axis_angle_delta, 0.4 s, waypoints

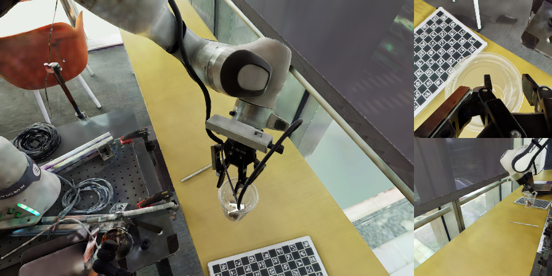R 502 -220 183, -44 -46 -77, -62 78 -11, 43. Camera 356 -457 756, 21 56 -80, 94 -35 0

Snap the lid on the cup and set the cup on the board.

position: -0.4 -12.8 -0.5; rotation: 0.00 0.06 -1.00 13.2; gripper: 0.4
